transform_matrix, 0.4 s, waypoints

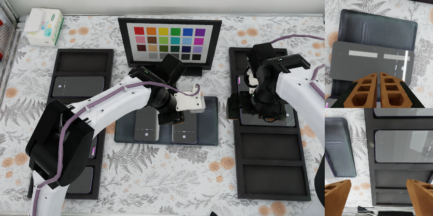R 326 -227 97, 0 2 -100, -2 -100 -2, 91. L 344 -30 49, 1 -40 -91, -99 -12 4, 3. Camera -6 -3 863, 42 3 -91, 2 -100 -2
right matrix: 1.000 -0.017 0.004 0.326 -0.017 -1.000 0.023 -0.227 0.004 -0.023 -1.000 0.097; gripper: 0.091
left matrix: 0.127 -0.992 0.015 0.344 -0.907 -0.122 -0.404 -0.030 0.403 0.038 -0.915 0.049; gripper: 0.003

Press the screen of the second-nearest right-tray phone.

right matrix: 1.000 -0.024 0.014 0.326 -0.024 -0.999 0.024 -0.227 0.013 -0.024 -1.000 0.097; gripper: 0.092
left matrix: 0.143 -0.988 0.052 0.354 -0.903 -0.152 -0.403 -0.047 0.406 0.010 -0.914 0.047; gripper: 0.002
